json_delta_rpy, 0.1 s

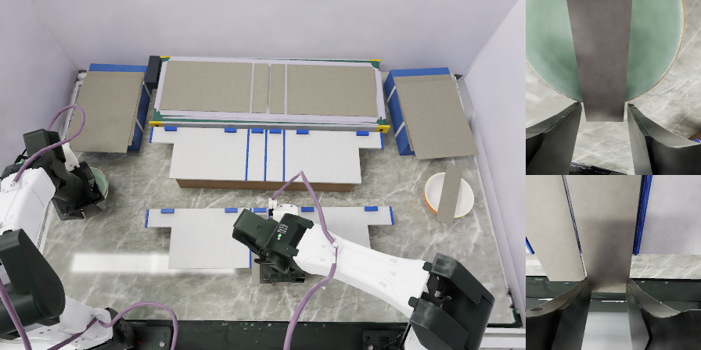R 140 -30 81, 9 0 -100, 5 -100 0, 37. L 292 418 70, 19 12 -97, 50 -87 -1, 49. Camera 6 6 914, 41 1 -91, 2 -100 0

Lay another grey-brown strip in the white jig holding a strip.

{"right": {"position": {"x": -0.1, "y": 0.3, "z": -0.1}, "rotation": {"roll": -0.1, "pitch": 0.0, "yaw": 0.2}, "grip": 0.31}, "left": {"grip": 0.57}}
